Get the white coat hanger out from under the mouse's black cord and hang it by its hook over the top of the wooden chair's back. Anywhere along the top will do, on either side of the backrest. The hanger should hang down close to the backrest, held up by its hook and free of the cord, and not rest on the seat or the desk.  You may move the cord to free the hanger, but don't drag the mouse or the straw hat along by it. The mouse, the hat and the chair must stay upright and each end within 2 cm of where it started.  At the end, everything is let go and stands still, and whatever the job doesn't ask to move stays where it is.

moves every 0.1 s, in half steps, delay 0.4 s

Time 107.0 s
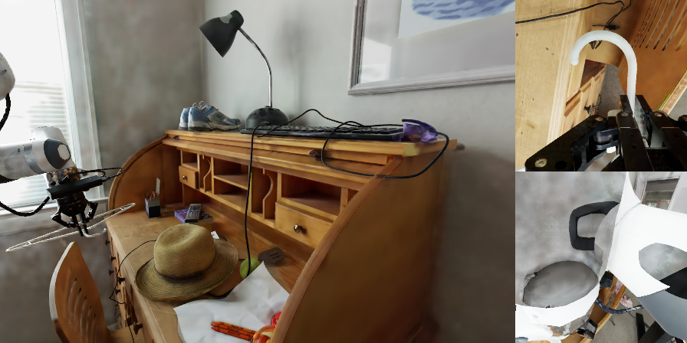C511 R357594449519598505435517426008e347455356

R489482401497464465493
R488486397496464463493
R492488398494464462493
R500490401492466458493
R510492410491470454493
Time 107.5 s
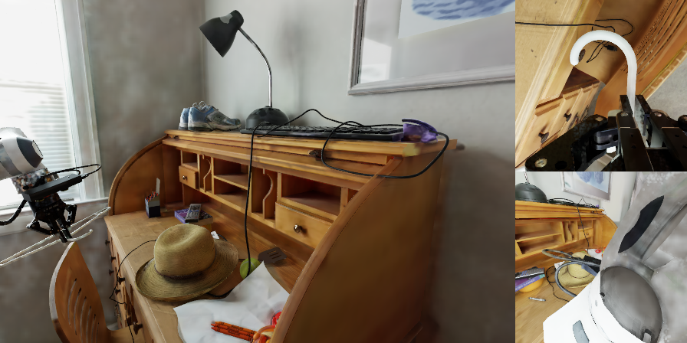C511 R354592434532594508457522412008e341449348

R514496420490472452493
R518498435487478449493
R520502447484482448493
R520508464479488450493
R520514475475492452493
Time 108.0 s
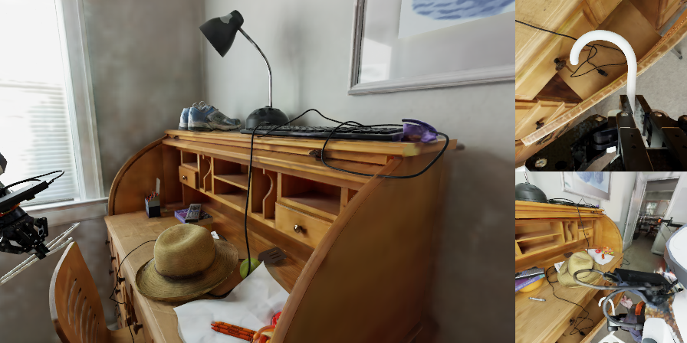C511 R351596417551585513484524404008e336446343

R519518488471498453493
R517522500467502455493
R511522506464508458493
R505524507461512460493
R499522509457514461493
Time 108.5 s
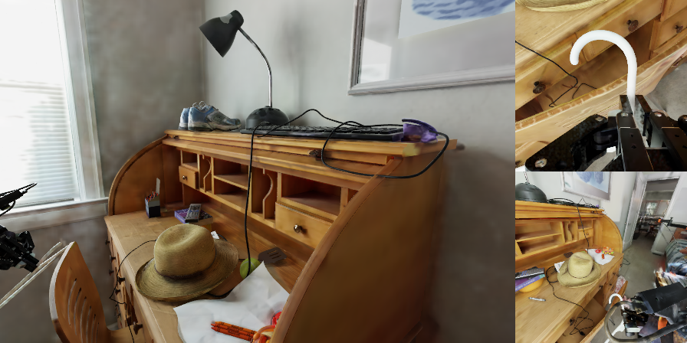C511 R355597406573567510501514401008e332449349

R495520508453516462493
R491518505454518464493
R488516502454520464493
R490512502461518472493
R492506501472514483493
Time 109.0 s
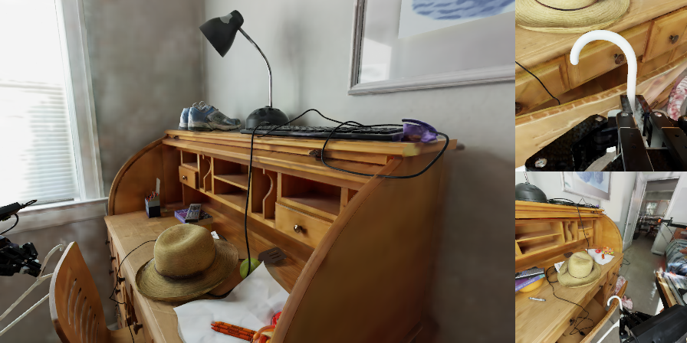C511 R357601406588547497499496400008e331462367

R496500500481510490493
R499490498485508495493
R500482496488506496493
R499480496489506498493
R499484496490504497493
